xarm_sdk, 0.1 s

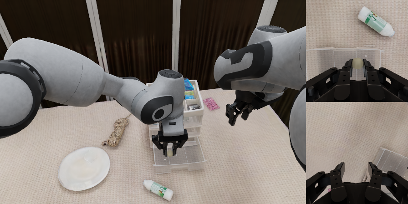R 454 -351 225, 1 2 -100, -37 93 1, 50. L 433 -106 100, -12 0 -99, 1 100 0, 21. Camera -59 -19 799, 74 -5 -67, -9 -100 -3
right.set_servo_cartesian([454.1, -350.6, 225.2, 179.3, 0.8, -158.3])
right.set_gripper_position(495)
left.set_servo_cartesian([432.9, -105.6, 99.5, 179.8, -7.0, 179.2])
left.set_gripper_position(207)

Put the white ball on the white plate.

right.set_servo_cartesian([420.5, -316.2, 203.5, 178.9, 4.0, -153.9])
right.set_gripper_position(496)
left.set_servo_cartesian([434.9, -50.4, 103.6, 180.0, -5.8, 179.2])
left.set_gripper_position(3)
